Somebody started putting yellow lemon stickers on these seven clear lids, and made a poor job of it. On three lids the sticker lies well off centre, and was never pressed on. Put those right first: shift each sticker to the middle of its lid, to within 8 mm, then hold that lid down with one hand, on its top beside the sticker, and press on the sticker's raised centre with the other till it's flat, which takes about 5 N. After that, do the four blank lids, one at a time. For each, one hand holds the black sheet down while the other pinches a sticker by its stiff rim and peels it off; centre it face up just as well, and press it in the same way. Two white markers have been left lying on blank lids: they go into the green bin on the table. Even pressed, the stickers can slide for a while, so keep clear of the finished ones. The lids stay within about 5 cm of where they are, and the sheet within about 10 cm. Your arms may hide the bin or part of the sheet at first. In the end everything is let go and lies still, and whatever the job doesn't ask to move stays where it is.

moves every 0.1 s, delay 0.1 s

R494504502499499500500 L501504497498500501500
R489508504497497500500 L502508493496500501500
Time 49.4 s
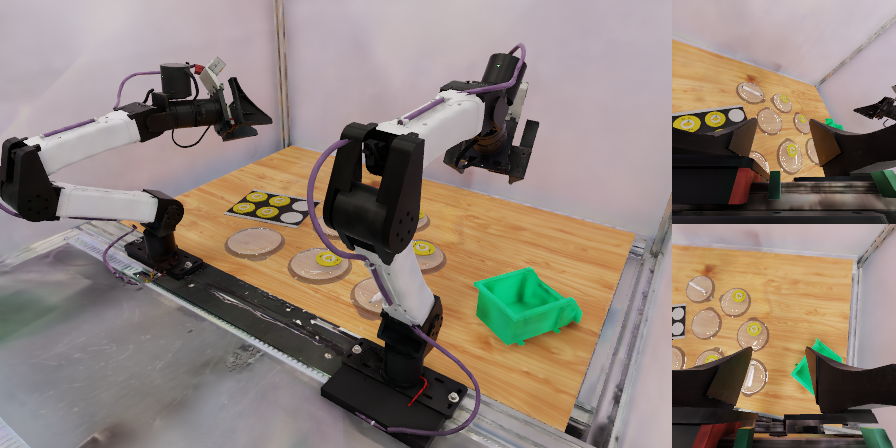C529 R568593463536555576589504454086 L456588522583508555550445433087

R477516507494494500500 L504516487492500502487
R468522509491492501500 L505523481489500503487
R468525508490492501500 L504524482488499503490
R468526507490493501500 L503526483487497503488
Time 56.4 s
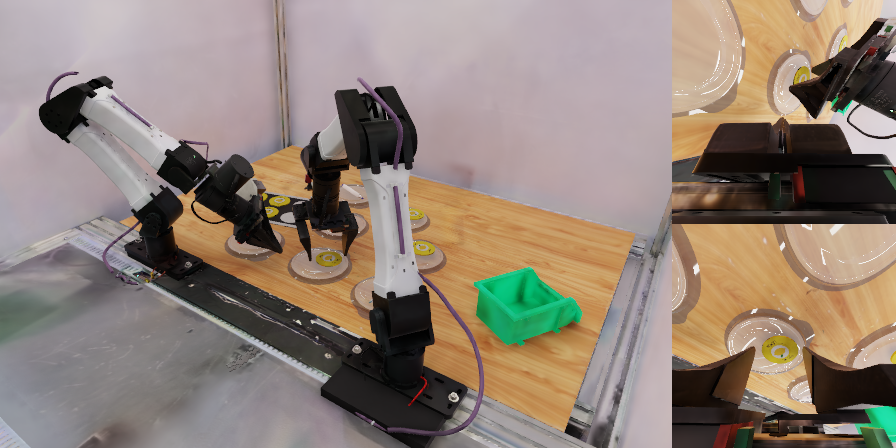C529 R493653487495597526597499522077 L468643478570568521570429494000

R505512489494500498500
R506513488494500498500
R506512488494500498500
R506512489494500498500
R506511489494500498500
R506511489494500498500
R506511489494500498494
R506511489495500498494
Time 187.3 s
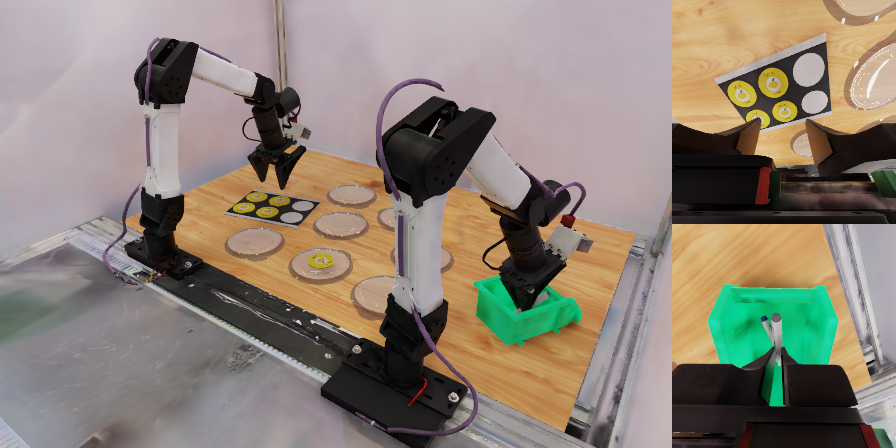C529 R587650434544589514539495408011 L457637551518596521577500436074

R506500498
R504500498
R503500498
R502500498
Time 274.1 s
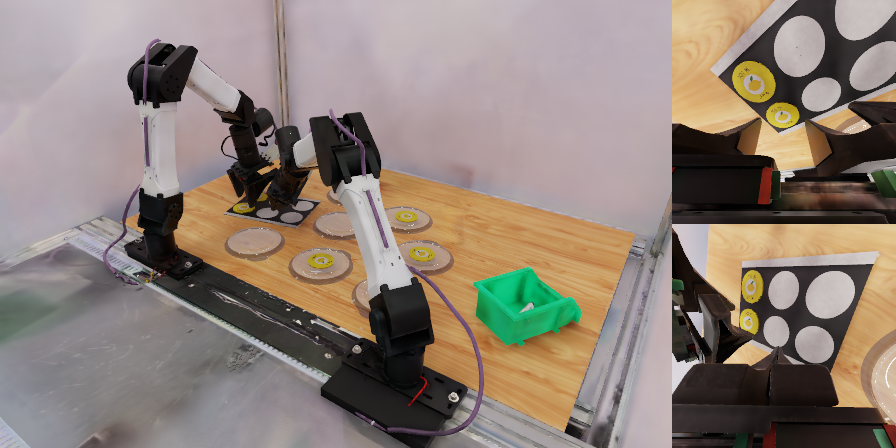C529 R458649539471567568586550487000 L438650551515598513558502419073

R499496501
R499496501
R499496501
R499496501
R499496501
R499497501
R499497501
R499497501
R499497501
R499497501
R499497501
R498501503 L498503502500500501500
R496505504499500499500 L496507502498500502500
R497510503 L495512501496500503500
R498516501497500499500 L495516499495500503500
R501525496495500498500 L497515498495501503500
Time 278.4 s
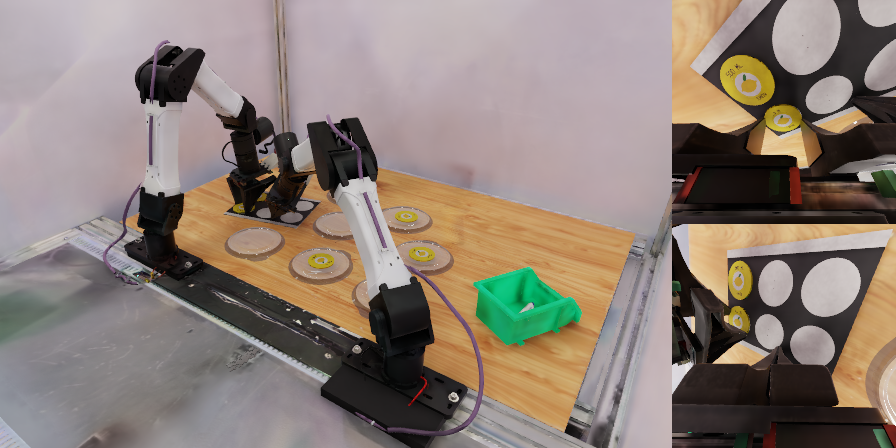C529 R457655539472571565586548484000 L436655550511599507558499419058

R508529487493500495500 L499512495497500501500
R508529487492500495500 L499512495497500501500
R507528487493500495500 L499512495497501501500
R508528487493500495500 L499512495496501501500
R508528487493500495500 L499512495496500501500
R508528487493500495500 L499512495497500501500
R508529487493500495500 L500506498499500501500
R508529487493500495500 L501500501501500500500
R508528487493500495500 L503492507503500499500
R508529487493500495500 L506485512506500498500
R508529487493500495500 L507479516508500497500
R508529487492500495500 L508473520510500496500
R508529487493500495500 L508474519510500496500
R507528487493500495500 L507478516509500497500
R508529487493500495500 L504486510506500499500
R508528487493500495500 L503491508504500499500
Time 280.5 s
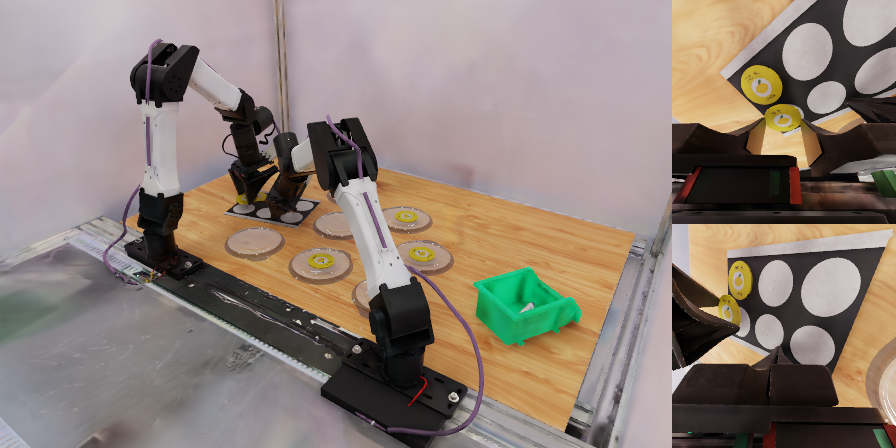C529 R457655539472571565586548484000 L438650554515598514558503419058

R507528487493500495500
R508529487492500495500
R508529487492500495500
R508528487493500495500
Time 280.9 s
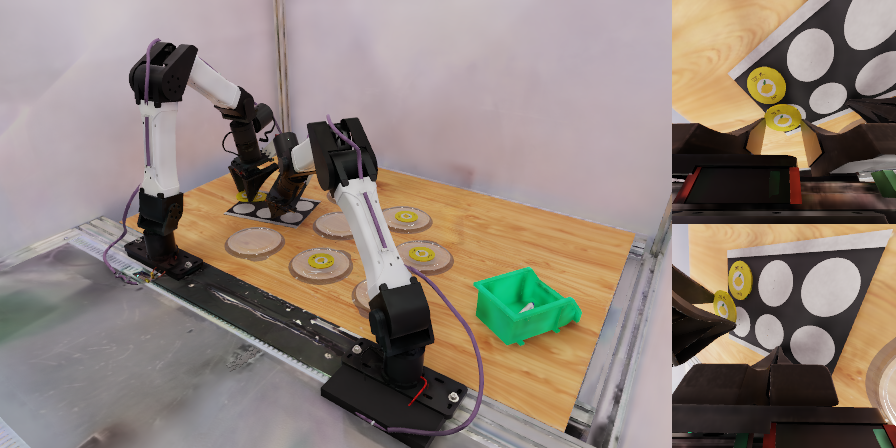C529 R457655539472571565586548484000 L438648555514598516559505419058

R504516493496500497500 L500500500
R501503499500500499500 L500499500
R498490505504500502500 L500497500
R495478511507500504500 L500494500
R492468515510500505500 L499491501
R490459519513500507500 L498489500
R491459519513500507500 L497488500
R491460518512500506500 L497488499
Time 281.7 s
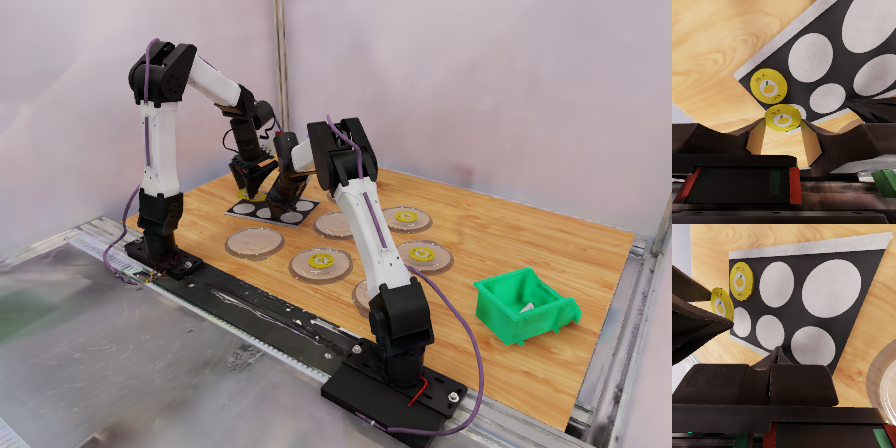C529 R457654539472570566586548485000 L438647556515597517559505419058

R492462516511500506500 L496489499
R492464514510500505500 L496490498
R493465513510500505500 L496492498
R493466513510500505500 L496494497
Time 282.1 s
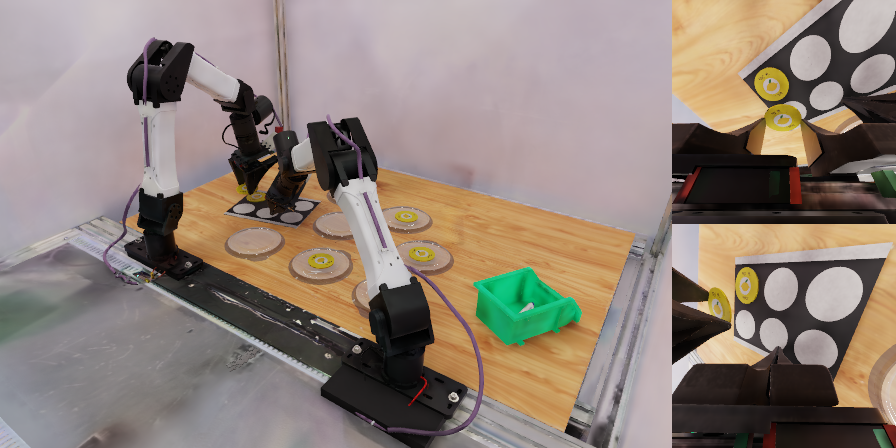C529 R457653540472568567586550486000 L438644557515597517558505419058

R496462510509501505500 L501492496
R500460506507501505500 L505489494498501500500
R512462497505504505500 L519488488
R524467488502506505500 L531489482498502499500
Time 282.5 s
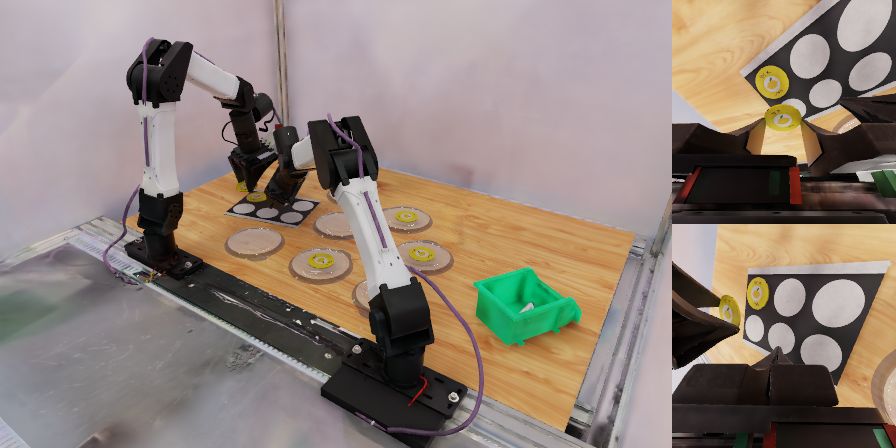C529 R456648542470564571584553488000 L438641557515597517558505419058

R529479484500507504500 L535492478498502499500
R534489482499508504500 L538496476497501499500
R541496484498509504500 L536498478498499499500
R544501482497510504500 L537500478498498499500
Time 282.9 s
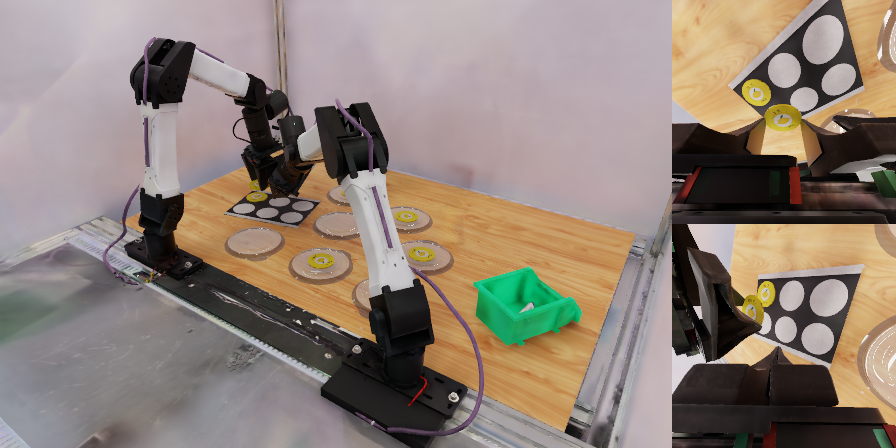C529 R459640538470561573582556486000 L448639553517597516554505416058

R544499481498511504500 L540503477497499499500
R542496481499510505500 L541505477496499500500
R539495481499510505500 L539507479496498501500
R540495482499510505500 L539508477496498501500
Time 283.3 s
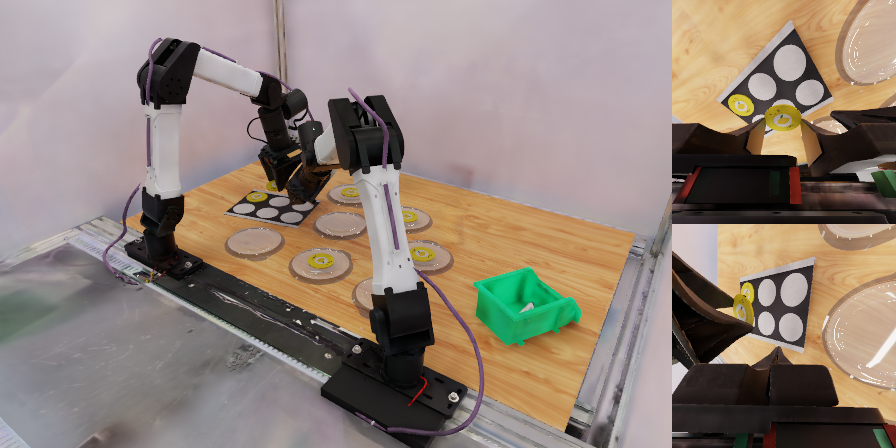C529 R472641530476564573578558475000 L462637546520597516551504414058

R541497481499510505500 L539508476496498501500
R540500479498510505500 L538508477497498501500
R540501478498510505500 L539508477497499501500
R540501478498510505500 L539509477497499502500
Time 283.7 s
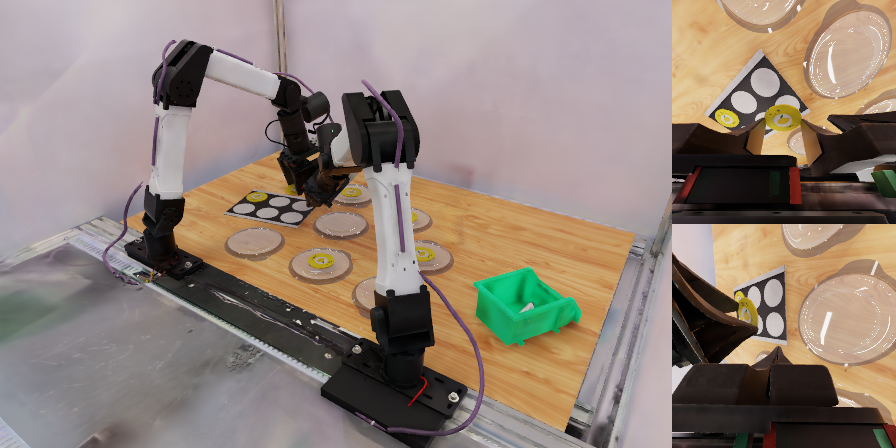C529 R483640525481564575572561467000 L475637540522596515548502413058

R539501478498509505500 L537508477497498502500
R539502477497509505500 L538510477497498502500
R539503476497509505500 L537512476497498502500
R537505476497508505500 L535513477497499502500
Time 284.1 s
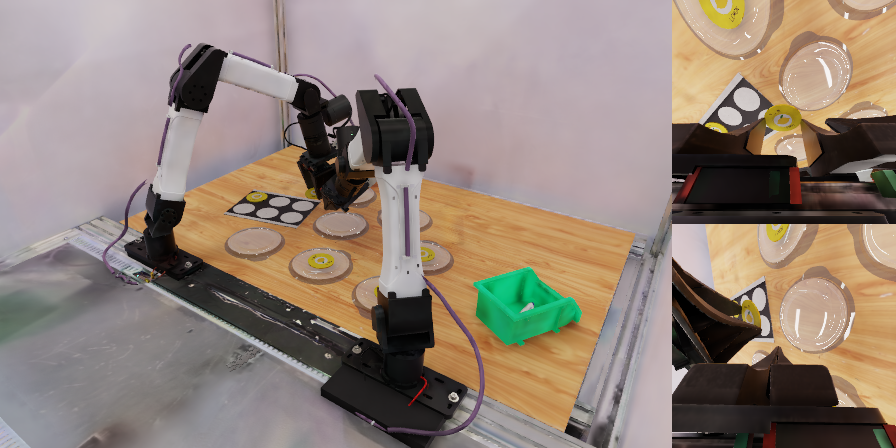C529 R495639519486564576566563459000 L488637535524596514546502411058

R534508476496507505500 L529520480497499502500
R530510479497506504500 L521524483497498503500
R524511481497505504500 L515527487498498503500
R520511483497504503500 L515525491498498502500
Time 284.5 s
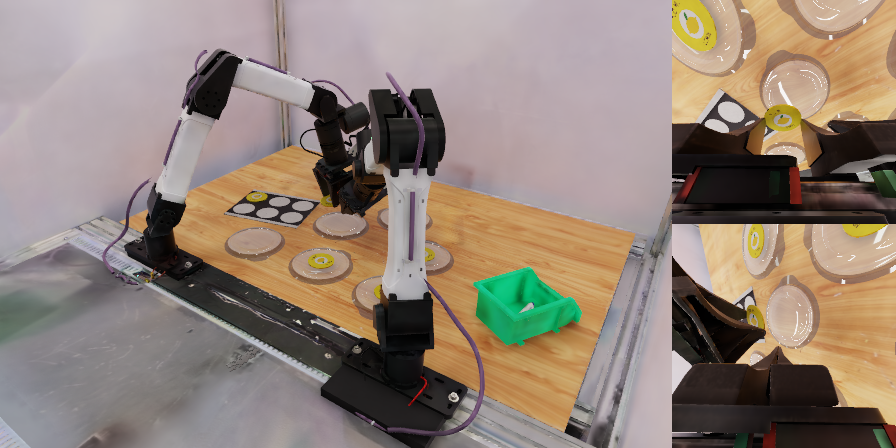C529 R504639513490565576560565453000 L496640529523596512545500411058

R516510485497504503500 L515521493
R513508488498503502500 L514516494
R510510489498502502500 L512515495
R509512490 L509515495
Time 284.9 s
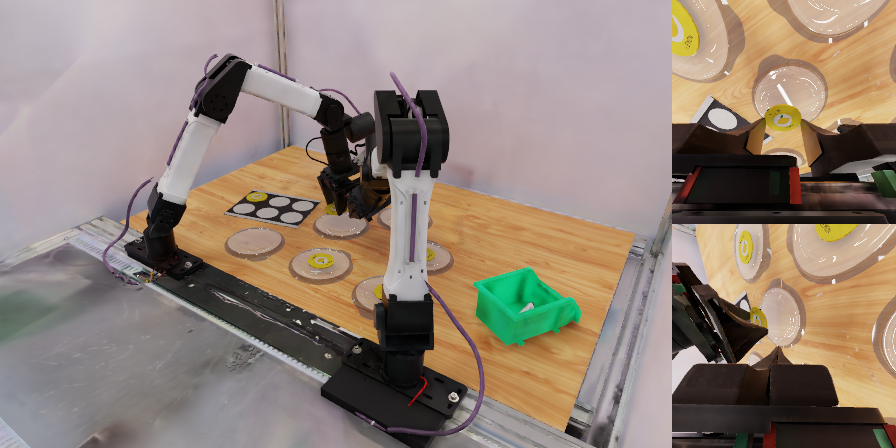C529 R508640511491565575557565450000 L499645528522597511545500411058

R508513491 L508517496
R508515490497501501500 L507518496
R508516490497501501500 L506520495
R507515491497501501500 L505519495
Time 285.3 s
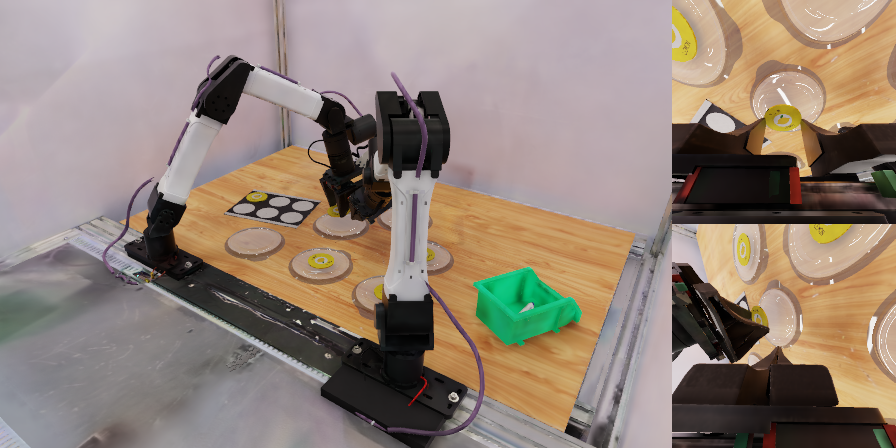C529 R509641510491565576556566450000 L500646528524596512545500411058

R506514491497501501500 L503517494
R505513492497501501500 L501515494
R504513492497501501500 L500514494
R505513491496501501500 L500514494
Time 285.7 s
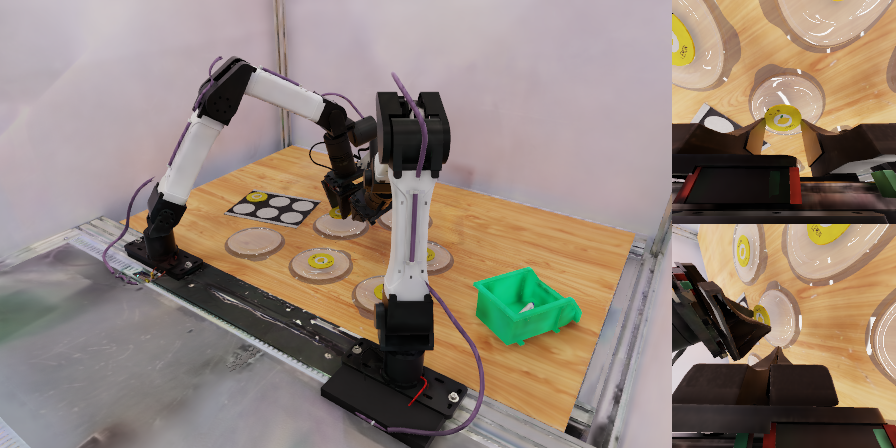C529 R510641510491564576556567450000 L501647528524596512545500411058

R505514491496500501500 L500514494
R504512492496500500500 L499513494
R502509494 L498510496
R500506497 L497506498
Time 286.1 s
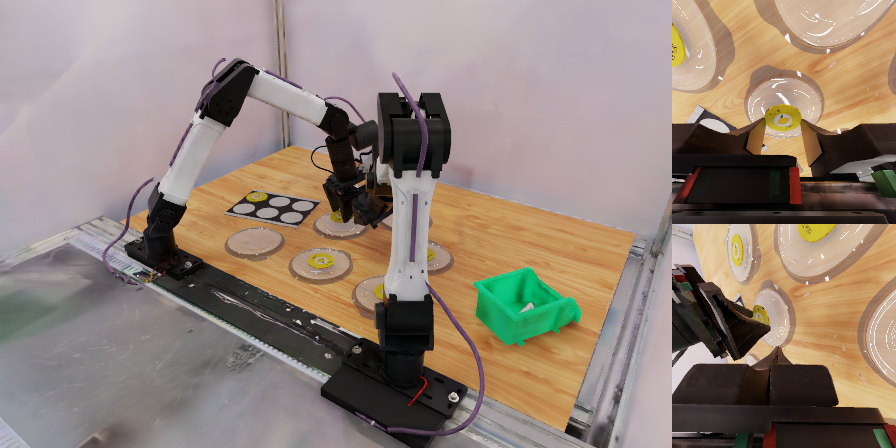C529 R511643509491565575555566449000 L502649527523597512546500411058

R499505497 L497502500
R499504498
R499504498
R500504498
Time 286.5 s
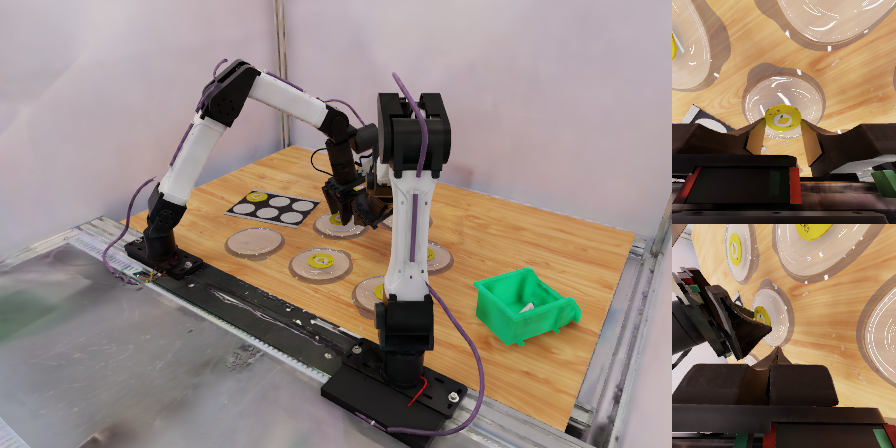C529 R511644508491566575555566449000 L501651526522597511546500411058

R500504499
R500503499
R500503499
hold
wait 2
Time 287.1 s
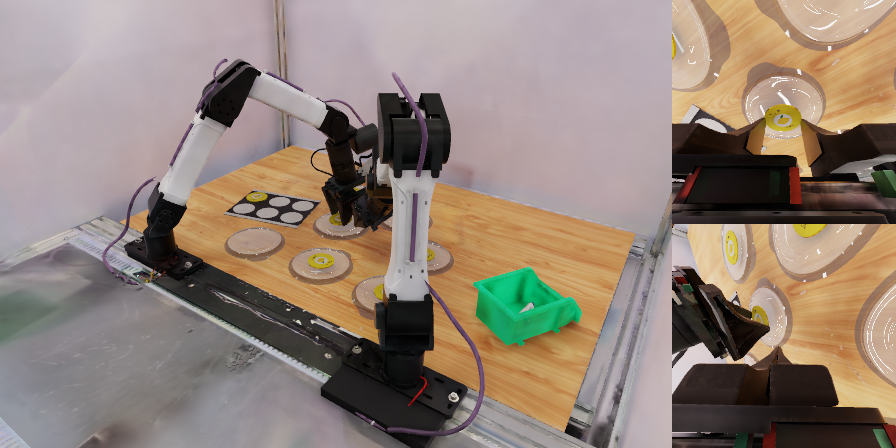C529 R511645508491567574555565448000 L501651526522597511546500411058

L500499501500500500514
L500499501500500500514
L500499501500500500512
hold
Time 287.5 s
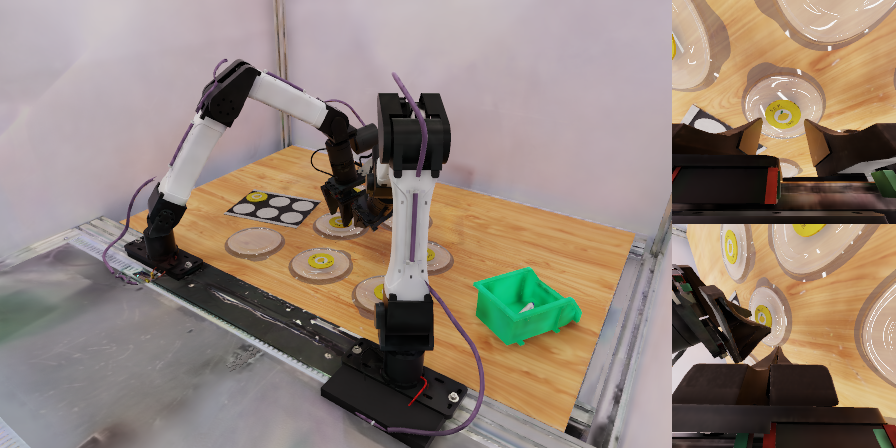C529 R511645508491567574555565448000 L501651526522597511546500411070

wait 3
L502491501501500498500
L503482501502500495500
L504479502503500494500
L505475502503500494500
L505478502503500494500
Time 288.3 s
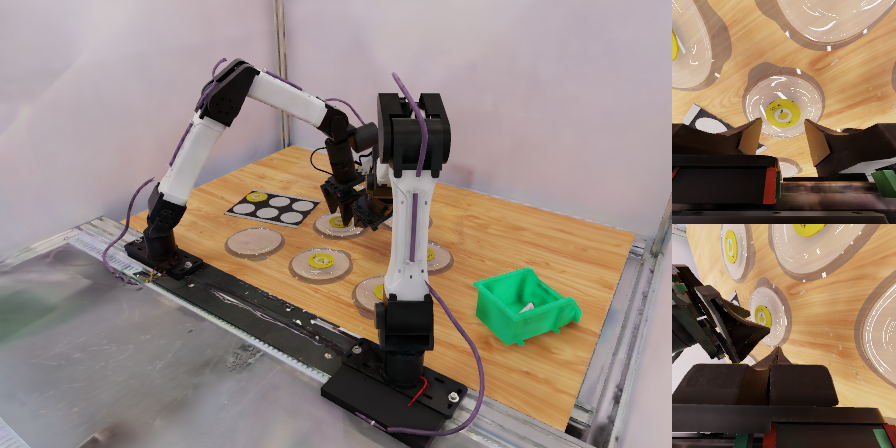C529 R511645508491567574555565448000 L501649526523597512546500411071

L504483502502500496500
L503487502502500497500
L503489502502500497500
L503489502502500497500
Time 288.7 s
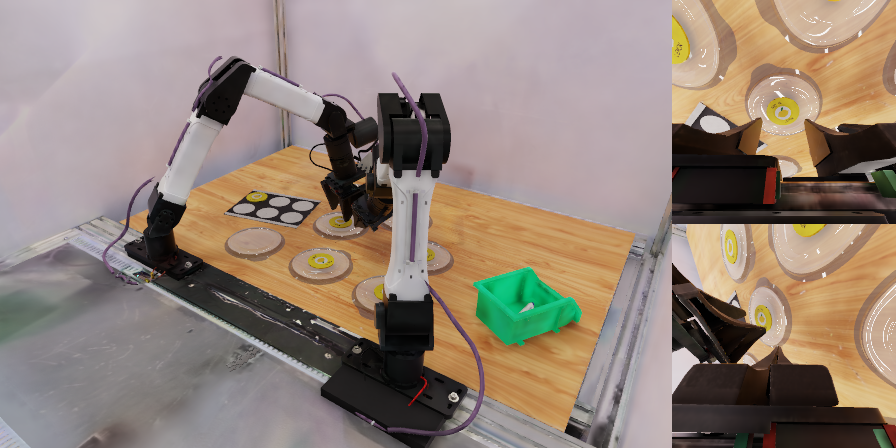C529 R511645508491567574555565448000 L502647526525596513546500411071

L503489501501500497500
R497500506501500501500 L503490501501500497494
R495500512502500501500 L503492501501500497494
R492500521504500501500 L503496501500500499487
R490497529506501501500 L502501501500500500487
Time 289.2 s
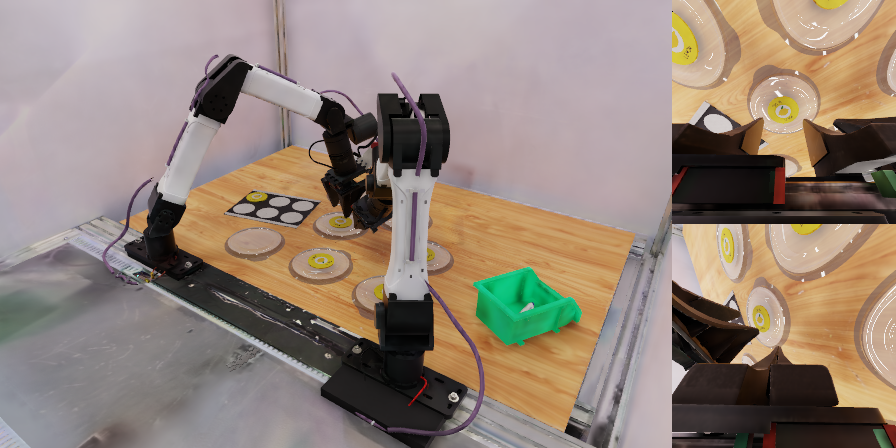C529 R511647508491568573555564447000 L502645527527595514546500411065

R489494534508501501500 L503506502500500501487
R487492535509501501500 L504508503499500501487
R491491526508502501500 L505509503499500501487
R496490518506503501500 L506511503499500501487
